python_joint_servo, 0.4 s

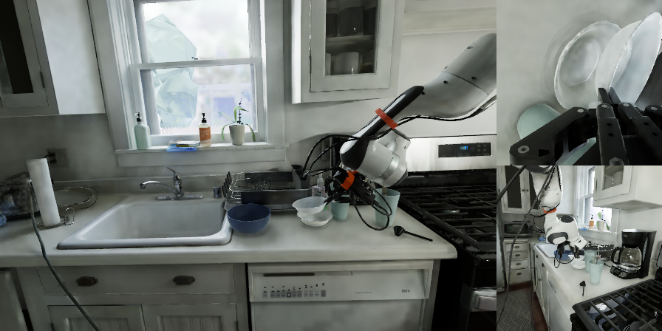R joints -42 30 44 -129 33 192 15, 678 -24 101, 63 14 -76, 63 48 61, 3. Camera 45 663 452, 85 -47 -22, -49 -87 -4
arm.servo_j([-0.729, 0.517, 0.771, -2.246, 0.567, 3.348, 0.268])
arm.gripper.move(0.003)

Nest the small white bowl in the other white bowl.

arm.servo_j([-0.855, 0.665, 0.857, -2.250, 0.470, 3.448, 0.217])
arm.gripper.move(0.000)
